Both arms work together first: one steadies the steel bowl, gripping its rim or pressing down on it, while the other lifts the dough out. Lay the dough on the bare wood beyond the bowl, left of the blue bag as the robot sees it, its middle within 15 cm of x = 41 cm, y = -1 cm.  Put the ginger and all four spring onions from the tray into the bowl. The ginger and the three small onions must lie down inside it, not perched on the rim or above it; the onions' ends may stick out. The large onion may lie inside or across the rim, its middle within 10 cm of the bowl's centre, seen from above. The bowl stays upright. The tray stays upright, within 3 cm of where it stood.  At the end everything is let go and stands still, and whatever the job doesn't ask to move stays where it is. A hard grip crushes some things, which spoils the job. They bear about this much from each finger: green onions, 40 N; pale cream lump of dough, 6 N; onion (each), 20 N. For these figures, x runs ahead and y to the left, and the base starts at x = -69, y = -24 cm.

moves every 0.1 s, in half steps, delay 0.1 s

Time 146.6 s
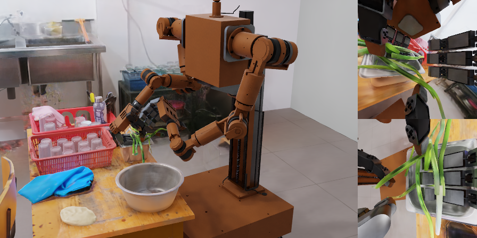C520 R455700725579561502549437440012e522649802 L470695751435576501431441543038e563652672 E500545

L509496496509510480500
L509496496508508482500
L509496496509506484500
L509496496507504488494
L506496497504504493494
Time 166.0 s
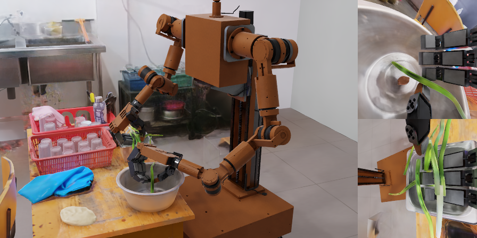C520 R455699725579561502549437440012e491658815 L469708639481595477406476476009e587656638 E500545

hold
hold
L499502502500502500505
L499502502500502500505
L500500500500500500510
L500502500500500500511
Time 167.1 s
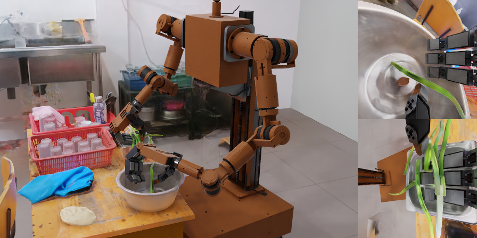C520 R455699725579561502549437440012e491658815 L468707639480595477406475477032e588656638 E500545

L510476506501500498505
L511454513501500498505
L510434519
L505412528
L505396535
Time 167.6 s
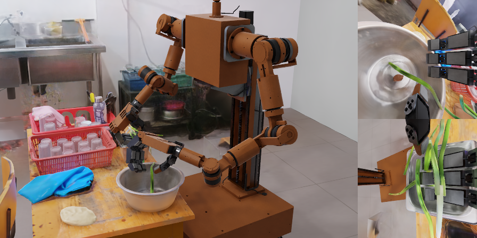C520 R455699725579561502549437440012e491658815 L471695643481596478406476477035e595656637 E500545

L504400533
L500412528e517500498
L499448518e507502504
L500482504
L502496501
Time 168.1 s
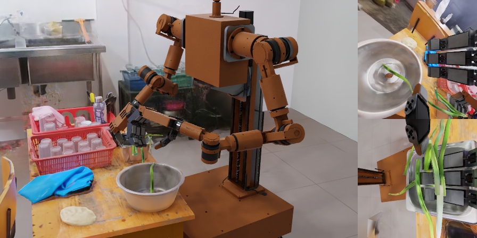C520 R455699725579561502549437440012e491658815 L471673650481596477406476477035e601655636 E500545

hold
hold
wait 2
L504500533495512504500
L509498565491524508500
L513498598488534509500
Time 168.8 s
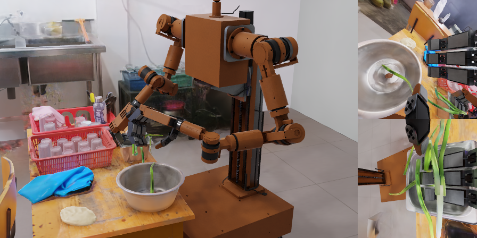C520 R455699725579561502549437440012e491658815 L472673654478595476405473483035e600655636 E500545

L515496617484542512500
L521496632481546512500
L522496638481548512500
L523498636482546511500
L524498634484542512500e450506531
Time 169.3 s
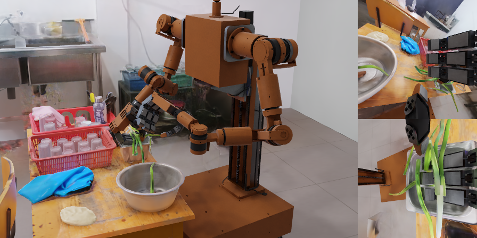C520 R455699725579561502549437440012e491658815 L477672688458587475410464526035e592655636 E500545

L527506629484538512500e455508538
L533512627484538512500
L541524630484540512500
L543532629485538510500
L535538620486532508500
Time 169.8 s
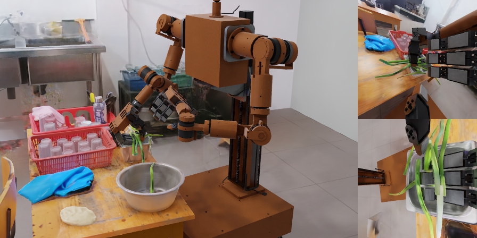C520 R455699725579561502549437440012e491658815 L487675723441578482431462561035e580655645 E500545

L528540611489528507500
L507538592495518504500
L487538574497508501500e473500563
L470544564e469496565
L459548559
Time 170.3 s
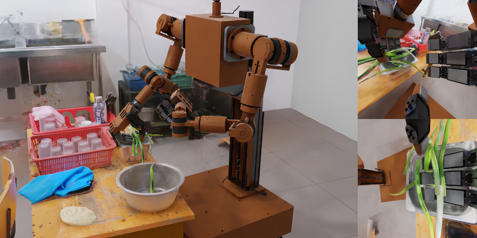C520 R455699725579561502549437440012e491658815 L489686748434574488445464575035e570654658 E500545

L454548552
L451548545
L457540535
L464534526
L478518515
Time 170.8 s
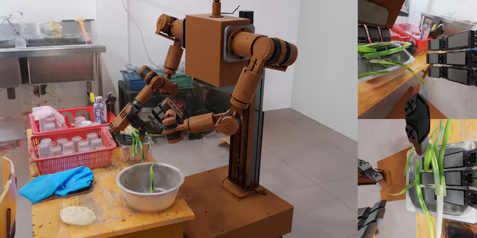C520 R455699725579561502549437440012e491658815 L477699760434574487445464575036e558650671 E500545

L492506507
L496504502
hold
hold
hold
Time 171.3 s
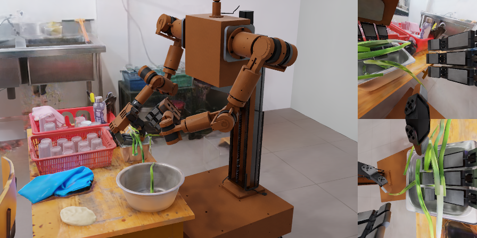C520 R455699725579561502549437440012e491658815 L475701761435575488445464575036e554647673 E500545

L501504498
L500506496
L499506495
L497506494
L493508489
L487506486
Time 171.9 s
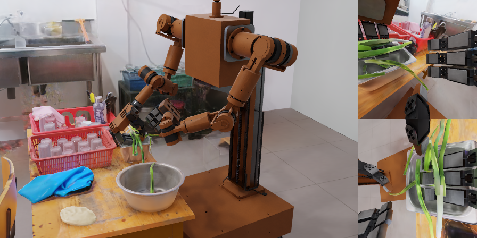C520 R455699725579561502549437440012e491658815 L475702760434575488445464576036e554647673 E500545

L486506485
L485506487
L489506491
L491504492e487494486
L495504497502500501495e491494488
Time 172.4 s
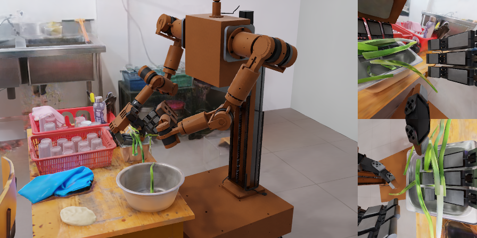C520 R455699725579561502549437440012e491658815 L471703757435575488445464575036e550645672 E500545

L495500501501500503495
L499506506500500500494
L497506510500500500493
L496504507500500500496
L496504507500500500495
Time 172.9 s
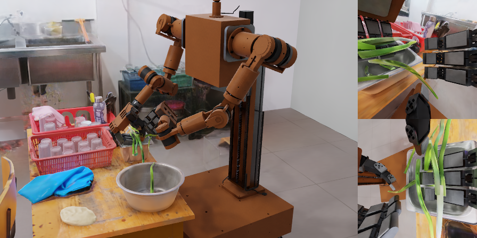C520 R455699725579561502549437440012e491658815 L471705758434574488445464575019e548643672 E500545

L496506507500500500496
L498504508500500500495
L497504505
L497504505
L498502503
